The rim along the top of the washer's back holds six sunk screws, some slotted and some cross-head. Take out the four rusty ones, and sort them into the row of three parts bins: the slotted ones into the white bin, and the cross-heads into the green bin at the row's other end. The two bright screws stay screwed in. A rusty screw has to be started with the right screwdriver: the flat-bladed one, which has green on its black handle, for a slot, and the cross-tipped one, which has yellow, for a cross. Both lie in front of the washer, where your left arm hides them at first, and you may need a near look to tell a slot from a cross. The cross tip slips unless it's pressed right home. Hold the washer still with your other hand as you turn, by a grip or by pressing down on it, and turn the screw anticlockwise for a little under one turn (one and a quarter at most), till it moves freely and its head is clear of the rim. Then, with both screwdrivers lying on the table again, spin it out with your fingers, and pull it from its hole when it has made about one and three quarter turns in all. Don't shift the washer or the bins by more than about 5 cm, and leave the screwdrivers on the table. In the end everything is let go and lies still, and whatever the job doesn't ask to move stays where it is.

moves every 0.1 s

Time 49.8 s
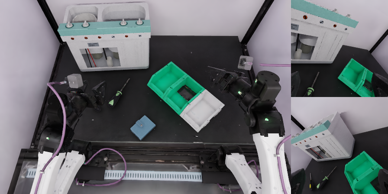C562 R559651358452523584579553531087 L449662352539517590587461470087

L492498497499496506500
L483497493499493512500
L475493490498490518500
L470486487499489522500
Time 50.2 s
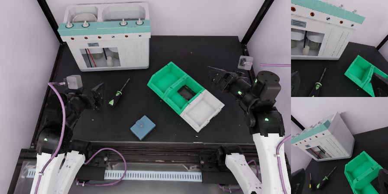C562 R559651358452523584579553531087 L446663350533524591591467476087

L469485487499489523500
L472491489497490522500
L476497491495492519500
L484498493496495514500
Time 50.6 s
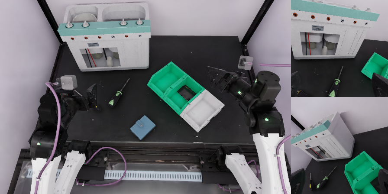C562 R559651358452523584579553531087 L438661348520531593597483485087

L486496494497496512500
L488494494498497511500
L488491494499497510500
L487489494500496510500
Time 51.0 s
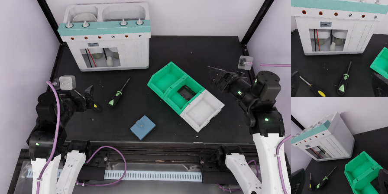C562 R559651358452523584579553531087 L435661346514536592599490489087

L489490494500497510500
L489490494500497510500
L491490496500498508500
L493490497501498506500
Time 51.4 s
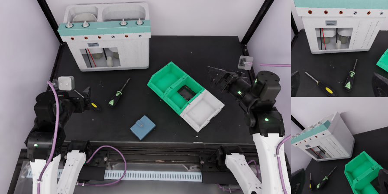C562 R559651358452523584579553531087 L433661345509539592600496492087

L495491498501499504500
L498491498502500503500
L498490499502500503500
L500489499503501503500
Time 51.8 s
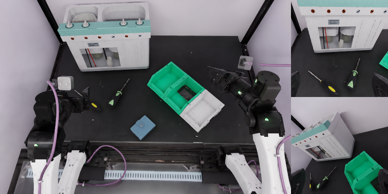C562 R559651358452523584579553531087 L432661345507540592600498493087

L500490499502501502500
L499494500
L499497500
hold
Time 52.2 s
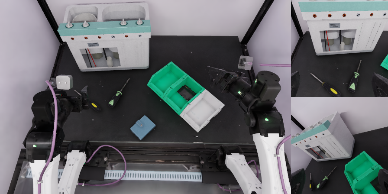C562 R559651358452523584579553531087 L431659345506538592600500494087

hold
L503500500
L502500500
L502500500
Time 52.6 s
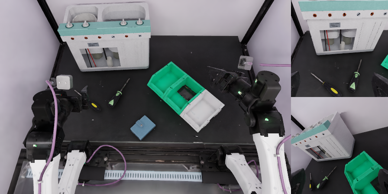C562 R559651358452523584579553531087 L431659345506539592600500493087

hold
hold
hold
R492502512503495498500 L500514504498494500469
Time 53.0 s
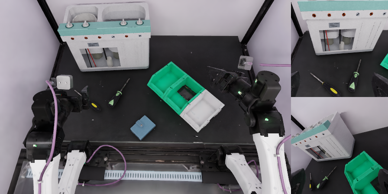C562 R559651358452523584579553531087 L432659345507539592600500493081

R483504524505489497500 L499528508495488500469
R479505530506487496500 L497535510494485500480
R473505535509483495500 L482543515493473500500
R471501534512482495500 L472543518494465500500
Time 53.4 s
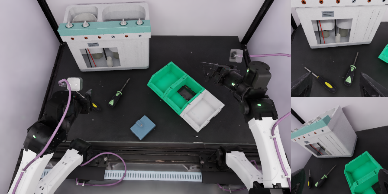C562 R554656368445526579577552537087 L436668346505546589600500495057

R472495529514482496500 L478539516495470500500
R471492528517481496500 L483539515496472499500
R470490529518480496500 L483538514497472498500
R471489527517481497500 L485535513498474498500
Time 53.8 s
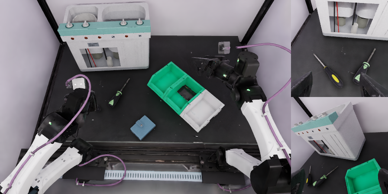C562 R547660379434523571572547551087 L433681350486555583599502516057

R470488529518480497500 L488537512498475498500
R469482529520480498500 L489537512499475497500
R470478527521481498500 L490535511500477498500
R469480528520480498500 L490537511499477497500
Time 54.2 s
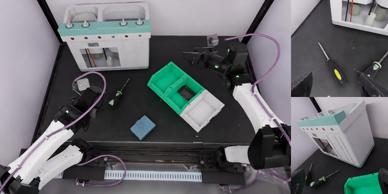C562 R540663390424519562564541565087 L433693354472561574594502534057

R469482528520480499500 L490537511500477497500
R471483526519481499500 L490535510500478497500
R470487526518481499500 L489537509500477498500
R469488526518480500500 L488537509500476497500
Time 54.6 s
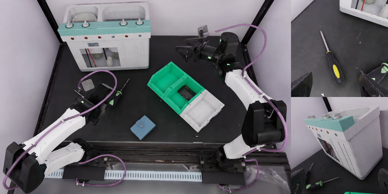C562 R532663400416514552553533578087 L434705358463568564588503548057

R471487525518481500500 L488534508501478498500
R471490526518481500500 L487535508501478498500
R471492525517481501500 L488536507501478497500
R472491524517481501500 L488534507501479497500
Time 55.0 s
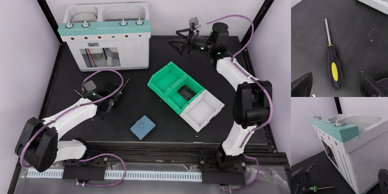C562 R524663412409508540540524588087 L433717361454572552577504563057

R471493524516481501500 L490523503502484498500
R472495523515481501500 L492509500504489499500
R473494522514482502500 L494499499505494499500
R480496512511486501500 L493498498504495501500
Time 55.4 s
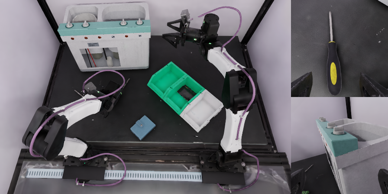C562 R516664422404502526526514595087 L432721362451573548572502570057

R483497508509487501500 L493498497503497502500
R485496506508489501500 L493498496502497502500
R485494508509489501500 L492498496502497503500
R486498507506491501500 L493498496501498503500
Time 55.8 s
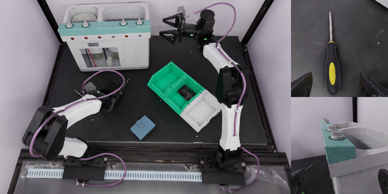C562 R513663426402500519519508598087 L432721362452573548570500571057

R488501505504492501500 L493499496501499503500
R490501503503493501500 L494499496500499503500
R491499503503493501500 L495500497
R491498502503494501500 L497500499
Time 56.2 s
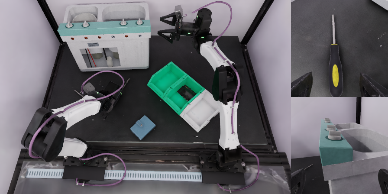C562 R511664429401498514513504599087 L431721362450571549569500572056

R491498503502494501500 L498500499
R491500501501494500500 L499501499
R493500500501495500500
R495501498499497500500
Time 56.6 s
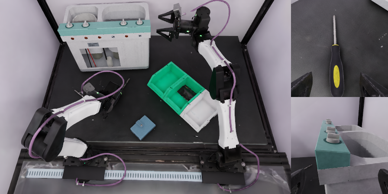C562 R509663431401497510510500599087 L430721362449571548569500572056

R496502496498497500500
R496501497498498500500
R496501497498498500500
R496501497
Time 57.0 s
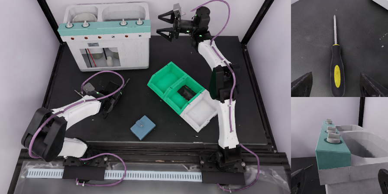C562 R509664430401497510510501600087 L430721361449571548569501572056

R497501497
R498501498
hold
hold
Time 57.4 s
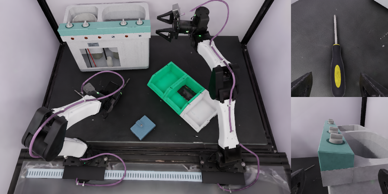C562 R508664429400497508508502600087 L430721361448571548569501572056

hold
hold
R495500501 L497512504500501499495
R489500501 L493525508500502499495
R484499500 L490536511500502499493
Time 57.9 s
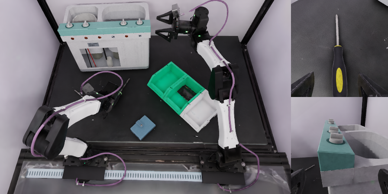C562 R507664429400497507507502600087 L427725362447571546568503573051

R481498499 L492539512500503499495
R486498501 L500527514503504497500
R487498503 L504521517506505497488
R489499506499503499500 L505517516508506498494
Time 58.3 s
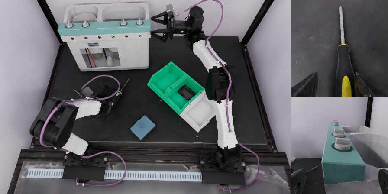C562 R501663428400497504504502600087 L424734364446570546568504573041

R491500506499504499500 L504516512506505499493
R489500506500504499500 L501513507507506503495
R489501505500503499500 L501507507509506505494
R489499505500503500500 L502502508512506506500
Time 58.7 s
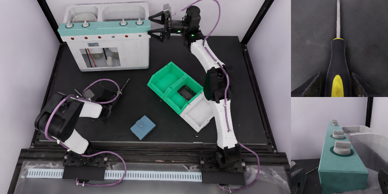C562 R498663428400497505504503600087 L424739364446567551570504571034

R490499505500503500500 L502498509513506508500
R490500504500504500500 L504497509513506508500
R491499505500504500500 L504497507512506508500
R491499505500504500500 L504498506512506507500
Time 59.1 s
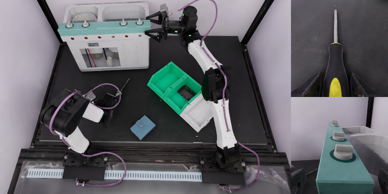C562 R495663428400497505505503600087 L423739365442556559573503569034

R494499505500503499500 L504498505513505509500
R497500505500503499500 L504499504515505510500
R500500505500503499494 L504499503511504508494
R501500505500503500494 L504499502507504504494
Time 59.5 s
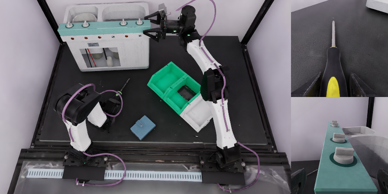C562 R494663428400497505505503600084 L423739366438542567574501567031

R501500505501503500488 L505498502502504500488
R501500505501503500488 L504499501500504500488
R501500504501503500488 L504499501500503499488
R501500503501502500488 L504500500500503499494
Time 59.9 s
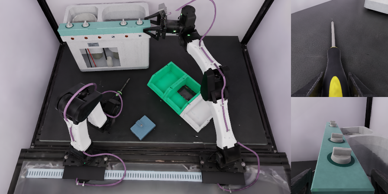C562 R494663429400497507507503600067 L423739366439541568575502566028

R501500502501501500488 L504500501501503498494
R500500501500501500488 L503500501501502498494
R500500500500500500488 L503499502501501498504
R501500501500501500488 L502499502
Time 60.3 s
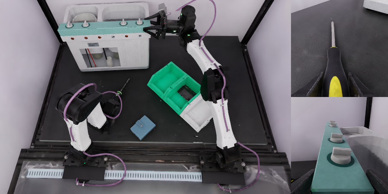C562 R494663429400497507506502600058 L423739366440541568576502566028

R501500501500501500494 L502500502
R501500501500501500494 L502500502
R501500501500501500494 L502499502
R501500501500501500504 L502499502
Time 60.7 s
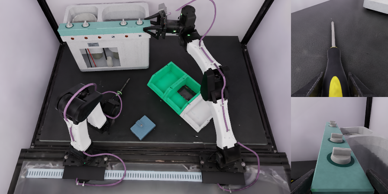C562 R494663429400497507506502600058 L424739366440541568576502565028

L502499502
hold
hold
hold
L503482498498502503490
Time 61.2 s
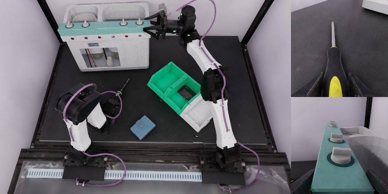C562 R494663429400497507506502600058 L424739366441542569576501565028

L505464495496503505490
L506448495494507510490
L503445495490510515490
L496458492484512523490
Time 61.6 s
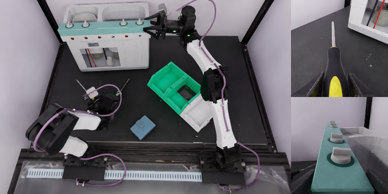C562 R494663429400497507507502600058 L428720368446538575581498559028

L494469491481514528490
L496473495481517529490
L499472500483518529490
L500468505486519528490
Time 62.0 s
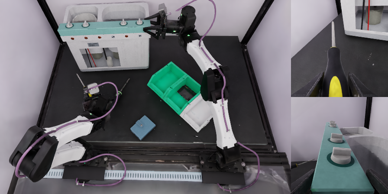C562 R494663429400497507507502600058 L428710367451536579587522544028

L501466507488519527490
L501464508489518526490
L503463509491519526490
L504462509491519526490
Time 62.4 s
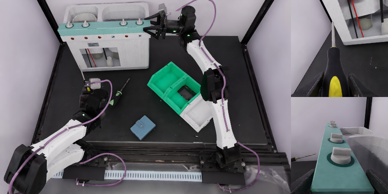C562 R494663429400497507507502600058 L428699368458532585587542527028

L503464509492519526490
L504463509493519526490
L505462510494519526490
L506461513495518527490
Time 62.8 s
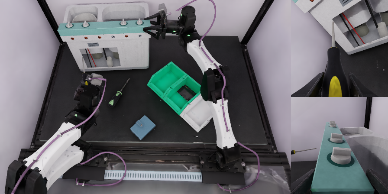C562 R494663429400497507507502600058 L428688370466529590579561510028

L506460515495517527490
L504461522496513528490
L503463527497509529490
L502474523498506522490
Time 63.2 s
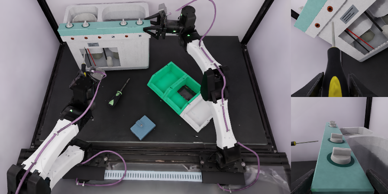C562 R494663429400497507507502600058 L429678375470526592562578499028

L503484517499504515490
L501487509502502507490
L500483506505501503490
L500483506506500501490
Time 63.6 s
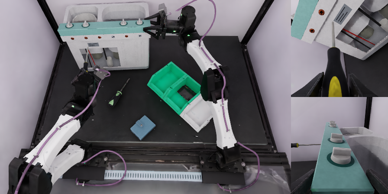C562 R494663429400497507507502600058 L430679377470528591554584492028

L500483506506500500490
L499484505506499500490
L499489504505499499490
L500495503
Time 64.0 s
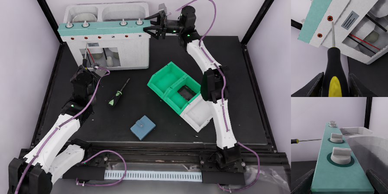C562 R494663429400497507507502600058 L430675378471523593554584497028

hold
L500502500
L499502499
L499502499
L499502499
L499502499
L499502499
L499502499
L499502499
L499502499
L497501501499500499490
L496501504498500498490
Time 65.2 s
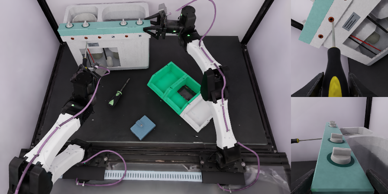C562 R494663429400497507507502600058 L429674379470522593555584498028

L496501504
L498500507498502497490
L501500508498504495490
L501500507498504495490
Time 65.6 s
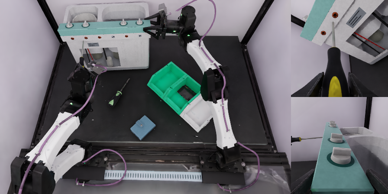C562 R494663429400497507507502600058 L426674380468523592556583499028

L504501505498504496490
L506502503498504497490
L507503503498503498490
L506502502498503498490
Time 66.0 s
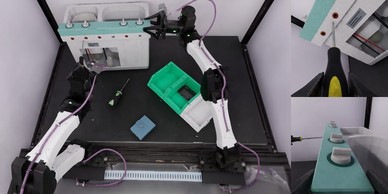C562 R494663429400497507507502600058 L426674380469524592557582498028

L505502502498503498490
L504501501499502498490
L503501501
L502502501
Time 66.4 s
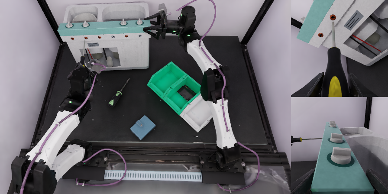C562 R494663429400497507507502600058 L427674381471525592558581496028

L501501500
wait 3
L500498500
L499498500
L499498500
hold
hold
L501497502
L501496505
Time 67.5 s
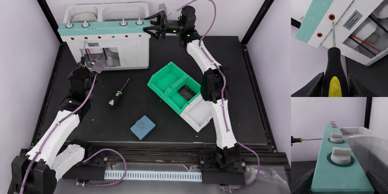C562 R494663429400497507507502600058 L427674381471526592558581495028

L502496507
L501499506
L501501504
hold
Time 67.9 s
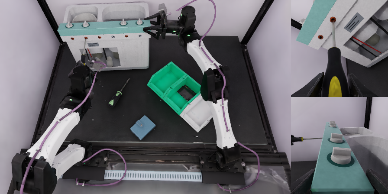C562 R494663429400497507507502600058 L428674382471526592558581495028

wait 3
L501499502
L501499502
L501498502
L500498501
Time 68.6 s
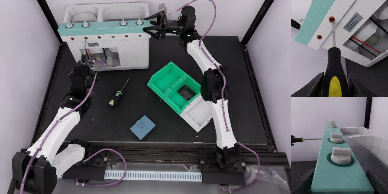C562 R494663429400497507507502600058 L428674383471526592558581495027

L500498501
L500498501
L500498501
L500498500
L500498500
L500498500
L500498500
L500498500
L500498500
L500498500
L500498500
L500498500
L500498500
L500498500
L500498500
L501498500
L500498500
L500498500
L500498500
hold
L500498500
L500498500
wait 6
L500500501499500500490
L500499502
L500499505
